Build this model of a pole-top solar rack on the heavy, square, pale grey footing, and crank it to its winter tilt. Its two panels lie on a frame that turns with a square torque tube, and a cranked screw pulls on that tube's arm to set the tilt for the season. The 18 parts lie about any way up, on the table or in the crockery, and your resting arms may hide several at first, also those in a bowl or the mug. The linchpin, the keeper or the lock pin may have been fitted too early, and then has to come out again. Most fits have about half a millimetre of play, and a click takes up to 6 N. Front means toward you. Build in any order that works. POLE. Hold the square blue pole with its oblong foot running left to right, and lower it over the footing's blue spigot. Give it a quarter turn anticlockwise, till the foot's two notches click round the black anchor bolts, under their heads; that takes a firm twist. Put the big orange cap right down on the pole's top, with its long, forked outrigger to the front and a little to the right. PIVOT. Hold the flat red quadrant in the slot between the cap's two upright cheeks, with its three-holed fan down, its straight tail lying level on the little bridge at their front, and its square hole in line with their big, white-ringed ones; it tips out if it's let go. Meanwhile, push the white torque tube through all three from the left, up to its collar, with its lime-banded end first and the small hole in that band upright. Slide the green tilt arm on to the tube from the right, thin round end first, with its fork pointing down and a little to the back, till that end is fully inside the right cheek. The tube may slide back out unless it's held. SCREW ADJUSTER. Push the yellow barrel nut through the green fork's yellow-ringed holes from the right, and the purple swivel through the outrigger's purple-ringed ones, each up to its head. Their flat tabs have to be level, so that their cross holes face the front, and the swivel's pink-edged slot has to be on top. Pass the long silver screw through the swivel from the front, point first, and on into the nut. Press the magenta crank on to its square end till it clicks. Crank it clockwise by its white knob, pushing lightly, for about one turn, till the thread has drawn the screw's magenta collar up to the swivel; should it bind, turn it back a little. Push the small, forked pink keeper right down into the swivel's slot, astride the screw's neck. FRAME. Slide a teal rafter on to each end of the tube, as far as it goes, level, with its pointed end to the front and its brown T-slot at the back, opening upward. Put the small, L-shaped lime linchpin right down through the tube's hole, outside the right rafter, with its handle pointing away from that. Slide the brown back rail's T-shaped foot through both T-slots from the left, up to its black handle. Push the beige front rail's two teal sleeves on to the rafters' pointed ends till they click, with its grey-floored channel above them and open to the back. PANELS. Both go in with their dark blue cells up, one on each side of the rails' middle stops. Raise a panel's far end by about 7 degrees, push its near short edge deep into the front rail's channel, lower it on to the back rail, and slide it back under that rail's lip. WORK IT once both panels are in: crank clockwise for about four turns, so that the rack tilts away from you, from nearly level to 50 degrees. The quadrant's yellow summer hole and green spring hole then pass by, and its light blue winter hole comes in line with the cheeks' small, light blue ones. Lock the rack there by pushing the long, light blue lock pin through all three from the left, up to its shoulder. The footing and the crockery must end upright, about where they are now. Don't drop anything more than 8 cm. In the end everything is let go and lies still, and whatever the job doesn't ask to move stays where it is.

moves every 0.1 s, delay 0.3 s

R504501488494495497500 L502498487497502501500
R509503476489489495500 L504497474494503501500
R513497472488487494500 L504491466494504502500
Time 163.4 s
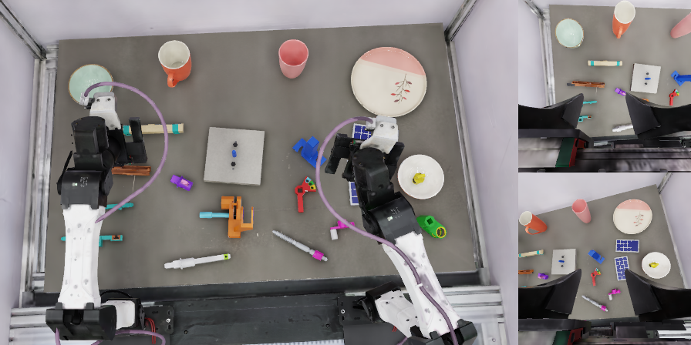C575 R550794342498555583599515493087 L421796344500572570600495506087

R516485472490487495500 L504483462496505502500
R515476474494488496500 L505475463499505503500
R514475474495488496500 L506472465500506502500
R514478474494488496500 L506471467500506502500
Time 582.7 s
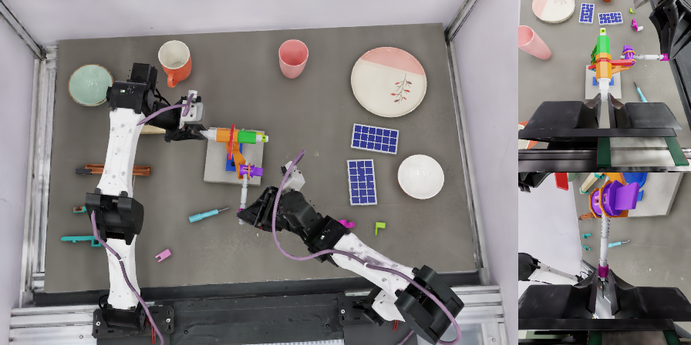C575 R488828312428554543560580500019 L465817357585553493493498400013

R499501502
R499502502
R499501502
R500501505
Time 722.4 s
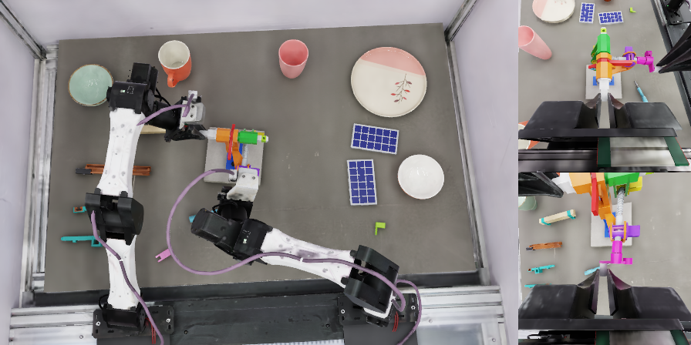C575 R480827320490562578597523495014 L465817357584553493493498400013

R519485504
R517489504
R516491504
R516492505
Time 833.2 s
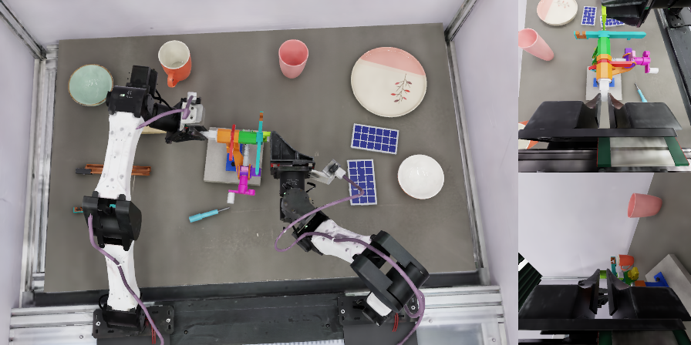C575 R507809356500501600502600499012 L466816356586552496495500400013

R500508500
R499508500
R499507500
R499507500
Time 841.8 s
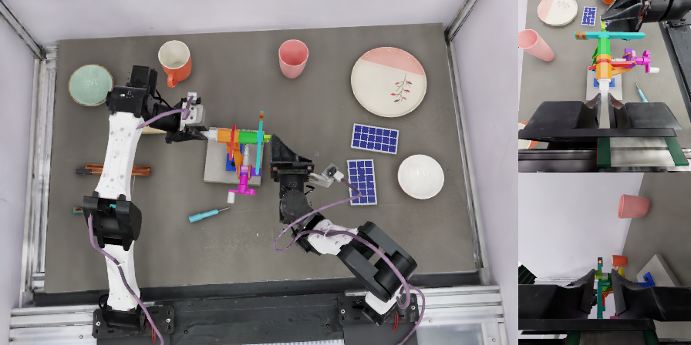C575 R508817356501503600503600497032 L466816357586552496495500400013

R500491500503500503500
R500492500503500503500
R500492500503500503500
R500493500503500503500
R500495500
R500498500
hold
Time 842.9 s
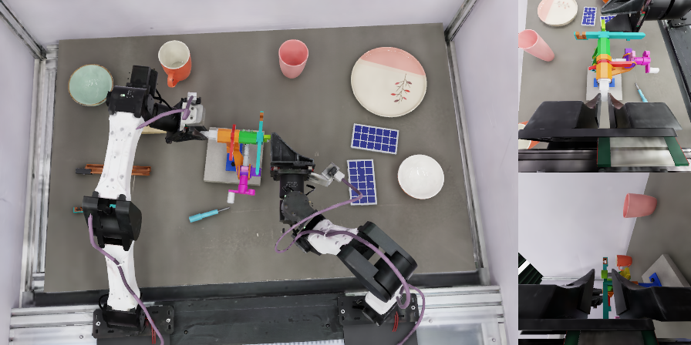C575 R508814356501499600500600501033 L466816357586551496495500400013

R500504500
R501503500
R501502500
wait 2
L500500500500500500514
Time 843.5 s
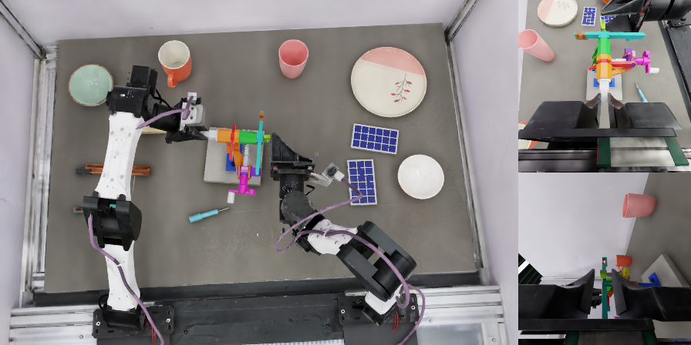C575 R507815356501499600500600501033 L466816357586551496495500400013

hold
L500500500500500500520
L494500503500498501509
L487501506500496501505
L486501506500496501500
L488501505500497501500
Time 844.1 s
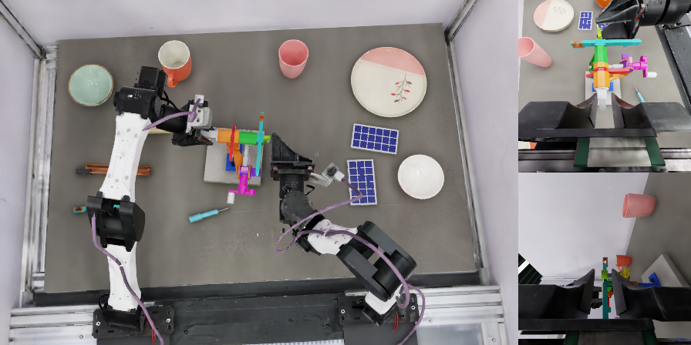C575 R507815356501499600500600501033 L471816355586551492491501400032

L491501503
L497501500
hold
hold
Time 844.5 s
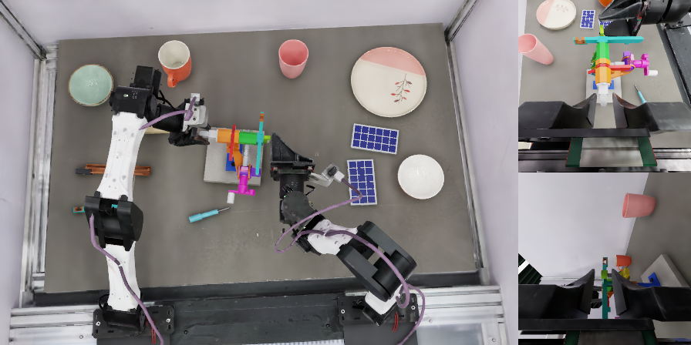C575 R507815356501499600500600501033 L467816356586551495493500400032

hold
L494501498
L489500498
L488500498
L485500498
L485499499
L487499500
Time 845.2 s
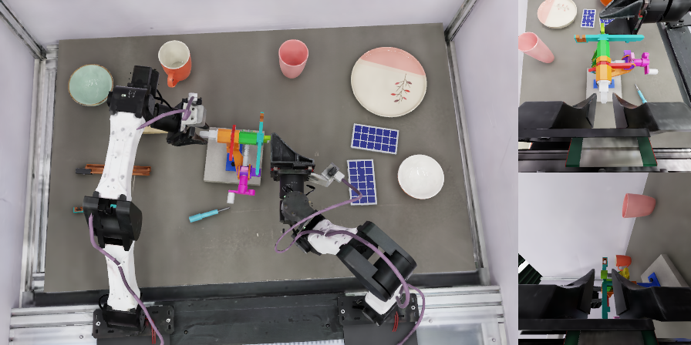C575 R508815356501500600500600500033 L466816356586551495494500400032

L488499502
L489499502
L489500503
L490499502500500501500
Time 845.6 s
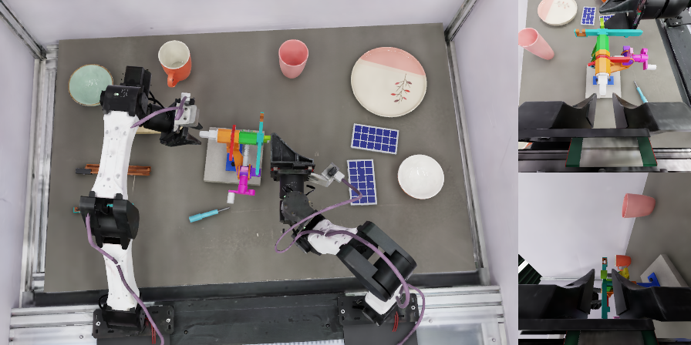C575 R508815356501500600500600500033 L463816356586551495494500400032

L492499500
L494499498
L496499498
L496499499
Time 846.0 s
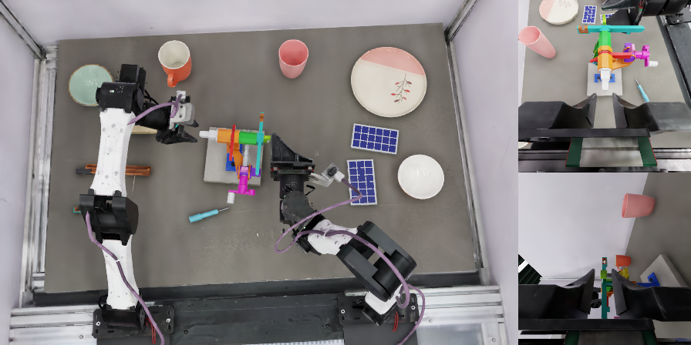C575 R508815356501500600500600500033 L460816357586551496495500400032

L496499499
L496499499
L497499500
L497499500
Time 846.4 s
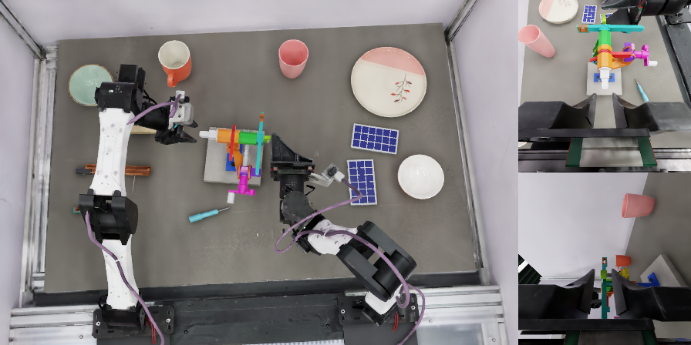C575 R508815356501500600500600500033 L460816357586551495495500400032

hold
L499502499
L499502499
hold
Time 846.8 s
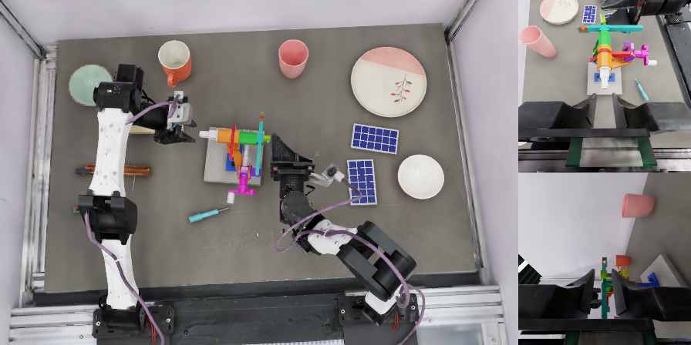C575 R508815356501500600501600500033 L459815357586551496494501400032

hold
hold
R500499495 L496506497493496505500
R500498489501501501500 L491510494488492509500
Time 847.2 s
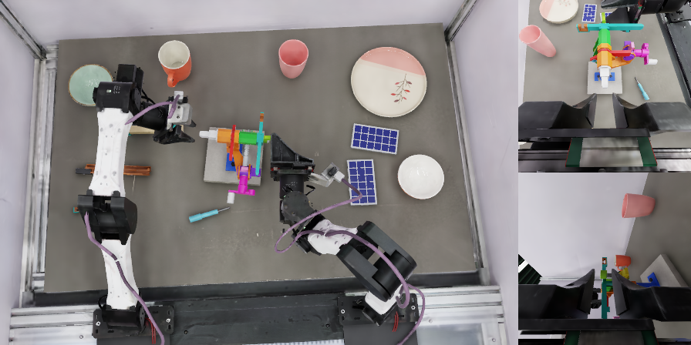C575 R508815356501500600501600500033 L459815357586552496494501400032

R500499484500501500500 L490513491484489511500
R499495481 L492513489483489512500
R499490480501501501500 L492512488484489512500
R501490482 L492507490487489511500
R500489484500501499500 L493506489487488511508
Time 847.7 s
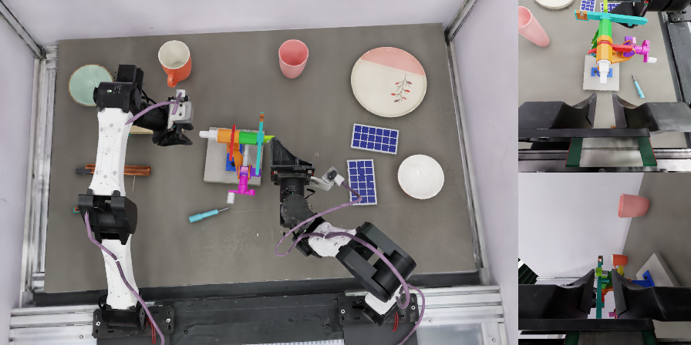C575 R507818353500502600503600498033 L456820355581558494501488401032

R499489487 L493503490489488511508
R498487491499500497500 L494498492491488511510
R497486493 L494495493493488511505
R496487496499499497500 L494495493494488511507
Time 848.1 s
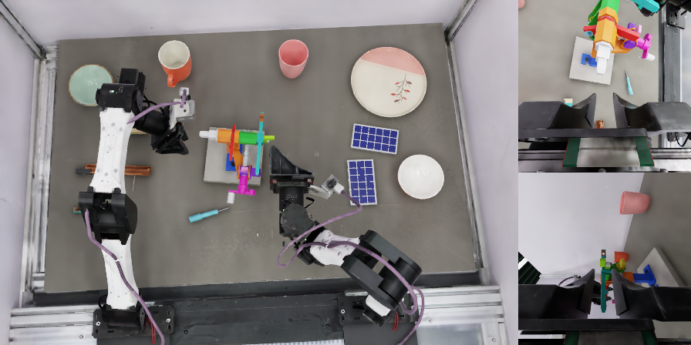C575 R507815348500501600502600499033 L453825351576565490513470405039

R495486497499499497500 L494496492494488511505
R493483499499498497500 L494497492494487511507
R491480500500498498500 L494497493494487511505
R488477501501497498500 L493497494494486512500
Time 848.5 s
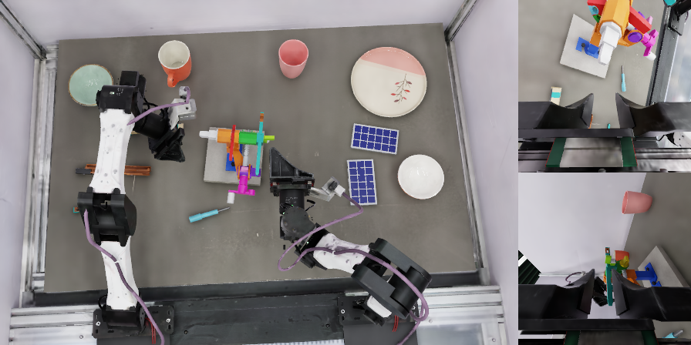C575 R507812346499502600505600498033 L450827348570571489526461412047

R487477500501497498500 L494497495495486512500
R486479500500496497500 L493498494495486512500
R485478499500496497500 L493497493496486512500
R484477499500495496500 L494497494496486512500
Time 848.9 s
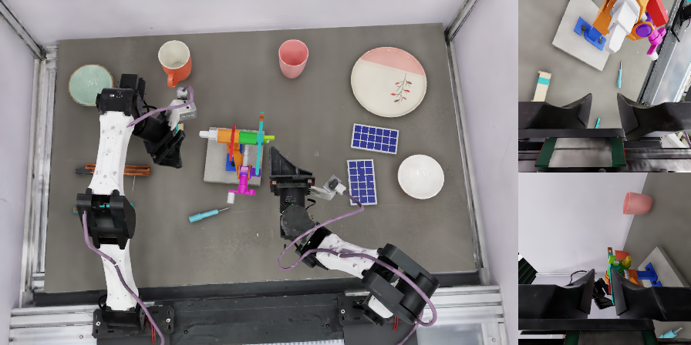C575 R507809346499503600507600497033 L448829345564576488539455420052

R484478499500495496500 L494497495497486512500
R483479499500494496500 L495497496497485512500
R483480499500494496500 L495498495497485512500
R482480498501494496500 L495497495497485512500
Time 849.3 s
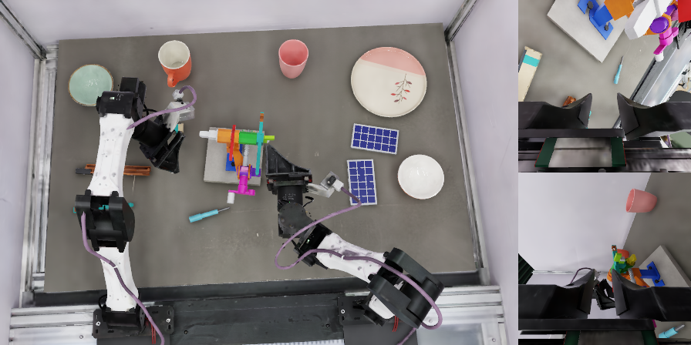C575 R504805346496505600512599496033 L444831342556582487556451433052

R482480498501494496500 L495497495498485513500
R482480498501494496500 L495497496499485513500
R483479498501494496500 L496498496499484513500
R483478498501494496500 L496497497499484513500
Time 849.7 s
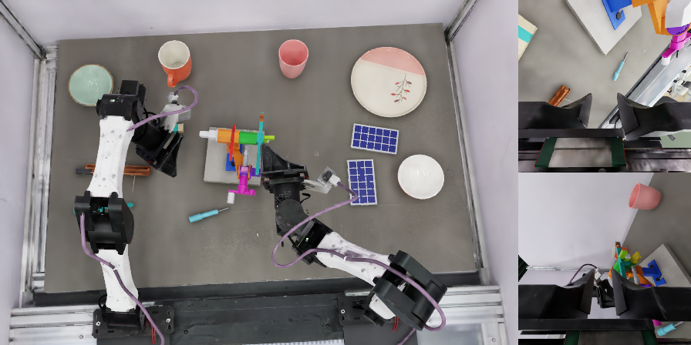C575 R501803346493506600517598495033 L442832339548586485569452446052

R483479497501494496500 L496498497500484513500
R483480497501494496500 L496498497500484513500
R484481497501494496500 L495498496500484513500
R484481497501494496500 L495498497501484513500
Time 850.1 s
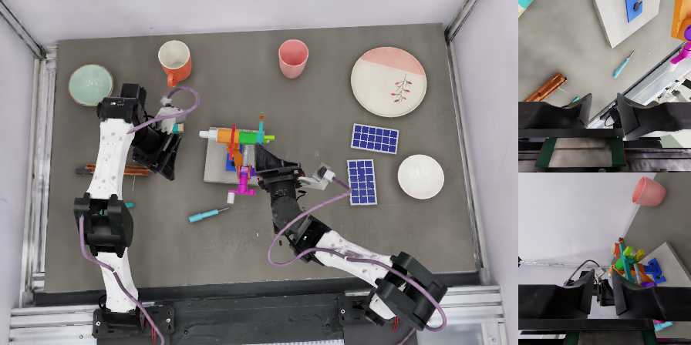C575 R498801346489507599522597495033 L440833336541590484580457458052

R484480497501494497500 L495498497502483513500
R484480496501494497500 L495499497502483513500
R484480496502494497500 L496499498503483514500
R484481496502494497500 L496499500503483514500
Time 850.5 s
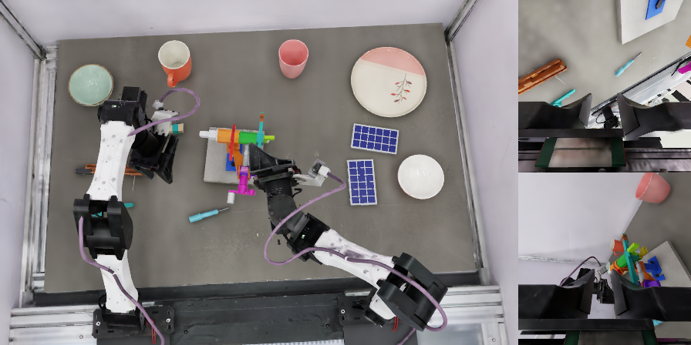C575 R495800345485509598529596495033 L437835333531593483590465475052

R485481496502494497500 L496500499503483514500
R487482497502496498500 L497498502504487510500
R487483497501496498500 L497498501505488510500
R487483497501496498500 L497498502506488510500
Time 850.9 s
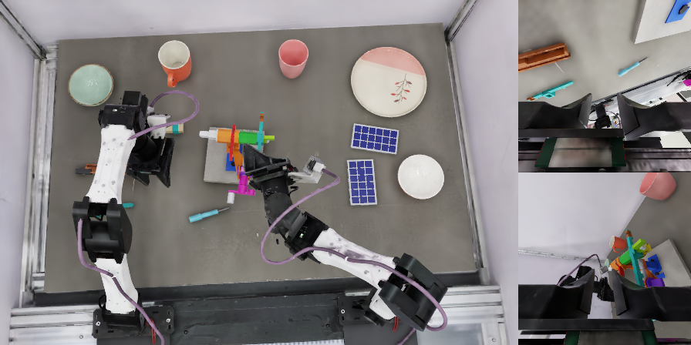C575 R492799345482511598533594496033 L435836331524596482596474489052

R488484498501496499500 L497497501506489509500
R488485497501495499500 L497497501506488510500
R487486497501495498500 L496498502506487511500
R487485497502496499500 L497498502506489510500
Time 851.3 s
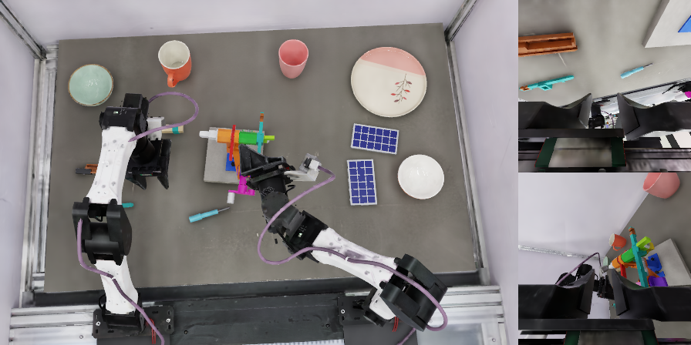C575 R490798344479512597536593496033 L434837330517597482598482501052

R489483498502497500500 L499498503506492507500
R491485498502497501500 L501496505507496505500
R492487499502498501500 L502496505507498503500
R493486500502498502500 L503495505507499503500
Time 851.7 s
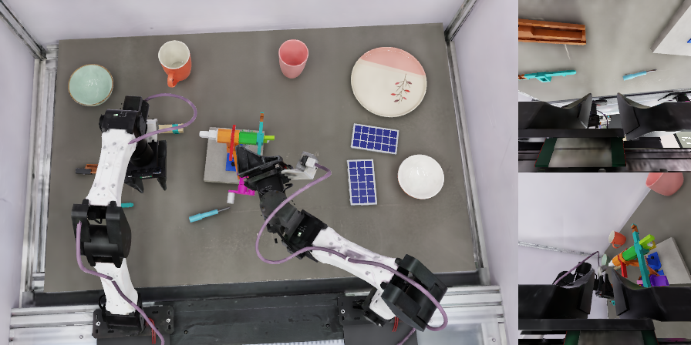C575 R489798343476513596539592497033 L432838328512598482599490511052

R493486500502499502500 L503495505507499502500
R494487500502499502500 L503495504506500502500
R496492499 L501497504505500501500
R498499500 L500500502
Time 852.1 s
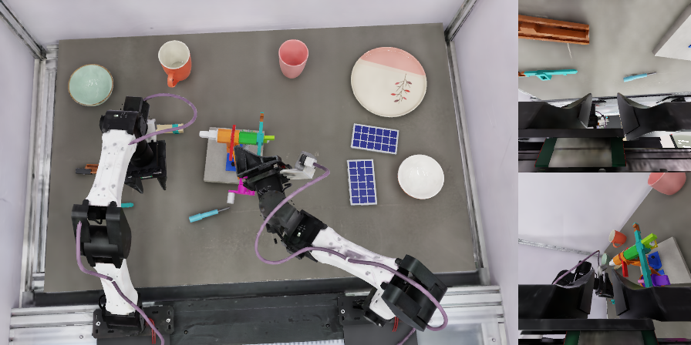C575 R488797343475513596540592498033 L432838329510598483599493513052

L499503501
L500503500
hold
hold
